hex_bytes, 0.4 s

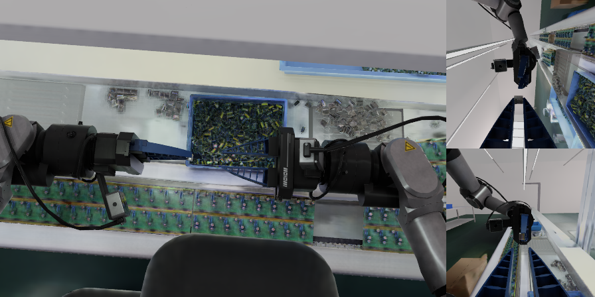R 10 915 163, -100 -8 4, 4 0 100, 21. L -64 914 173, 100 -5 -8, 5 100 -1, 12. Camera 1127, 0 98 20, 100 0 0

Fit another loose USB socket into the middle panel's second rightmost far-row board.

8108008587999047E5C818257E18B994F80E82BEFA
